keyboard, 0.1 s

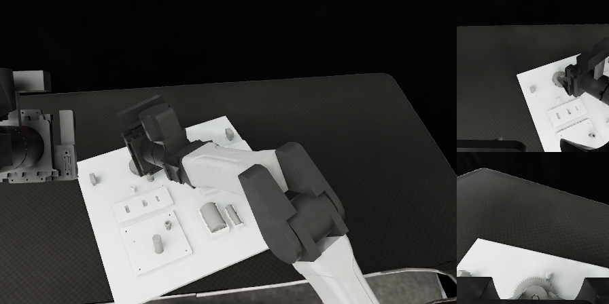R -190 679 632, -58 47 67, 76 2 65, 30. L -283 497 438, -5 68 74, 100 0 6, 74. Camera 711, 0 72 70, 100 0 0

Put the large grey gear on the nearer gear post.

R> x11
